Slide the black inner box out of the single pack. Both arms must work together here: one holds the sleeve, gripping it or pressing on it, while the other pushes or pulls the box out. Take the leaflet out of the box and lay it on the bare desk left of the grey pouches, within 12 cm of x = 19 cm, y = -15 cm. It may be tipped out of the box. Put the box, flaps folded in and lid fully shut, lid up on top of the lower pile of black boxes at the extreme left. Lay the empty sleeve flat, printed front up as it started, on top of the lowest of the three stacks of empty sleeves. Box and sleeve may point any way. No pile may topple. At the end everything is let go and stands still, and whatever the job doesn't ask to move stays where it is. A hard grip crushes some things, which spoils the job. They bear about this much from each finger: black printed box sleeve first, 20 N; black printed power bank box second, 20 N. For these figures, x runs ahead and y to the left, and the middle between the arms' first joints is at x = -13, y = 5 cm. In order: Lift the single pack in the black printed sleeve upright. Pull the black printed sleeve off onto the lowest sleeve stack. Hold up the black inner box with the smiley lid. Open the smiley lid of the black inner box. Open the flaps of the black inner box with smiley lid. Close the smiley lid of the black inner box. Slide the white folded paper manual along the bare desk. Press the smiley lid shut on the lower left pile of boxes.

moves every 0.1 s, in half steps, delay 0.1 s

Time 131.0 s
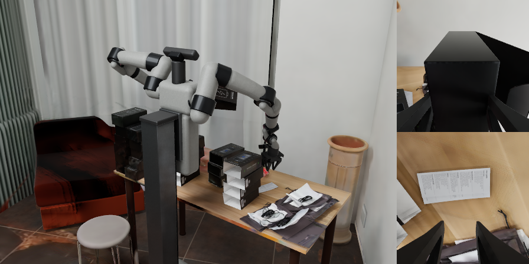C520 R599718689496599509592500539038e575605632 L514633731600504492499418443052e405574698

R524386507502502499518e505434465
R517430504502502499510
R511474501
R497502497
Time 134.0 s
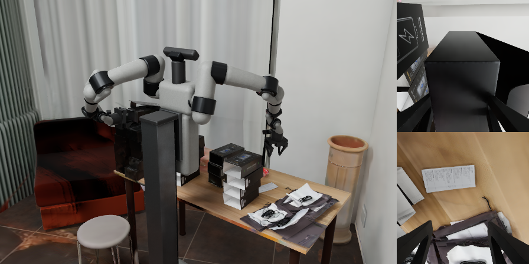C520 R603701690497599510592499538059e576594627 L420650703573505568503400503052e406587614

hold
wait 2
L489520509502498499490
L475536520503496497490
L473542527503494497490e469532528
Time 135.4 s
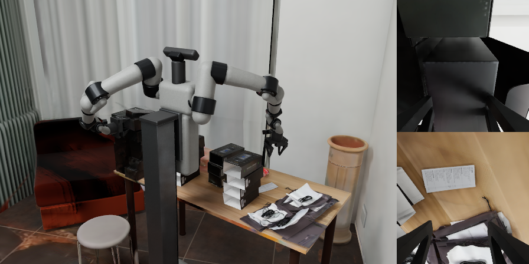C520 R602701690497599510592499538059e576594627 L413663709569501572500400501050e399600619

L498512504e504528492
L498516504500500500490e504532492
L498514501
L497510500500500503514
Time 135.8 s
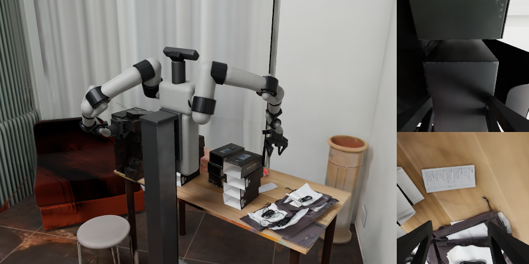C520 R602701690497599510592499538059e576594627 L413665710569499572499400500050e399604619

L499508498500500503506
L497506500500500503512
L497508500498500501509e506516492
L499508498497500503506e506516492
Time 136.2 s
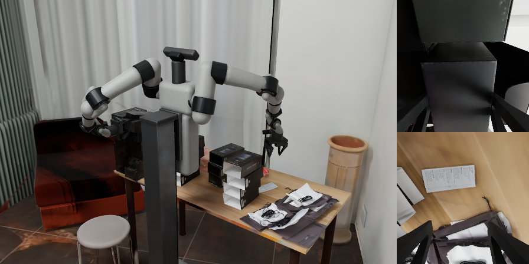C520 R602701690497599510592499538059e576594627 L413666710569499572499400500063e399605619

L497504500
L494502499
L496504498
hold
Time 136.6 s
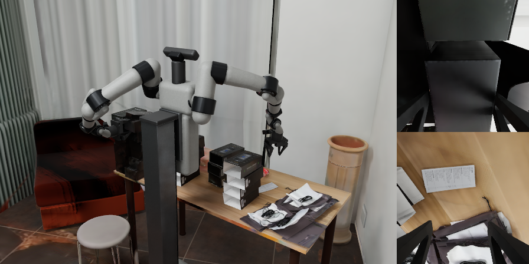C520 R602701690497599510592499538059e576594627 L413666710569499572499400500066e400607618

hold
hold
L486500486
L473500473
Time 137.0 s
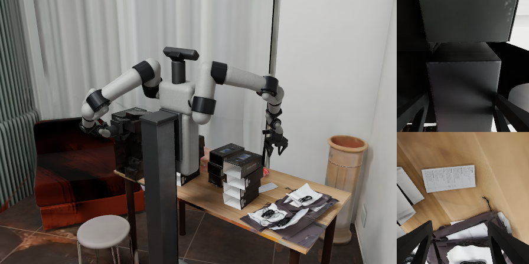C520 R602701690497599510592499538059e576594627 L413667710569501572500400501066e400606618

L469480471498500504490
L473464473496500508490
L487442485495502512478
L501434492490502516484
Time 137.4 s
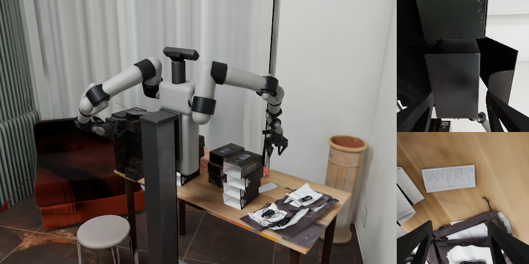C520 R602701690497599510592499538059e576594627 L407662705569506572506400502051e401599617

L503430497488502517475
L500432497488502517484e524392517
L514448507487502521480e526388528
L526458522486502527488
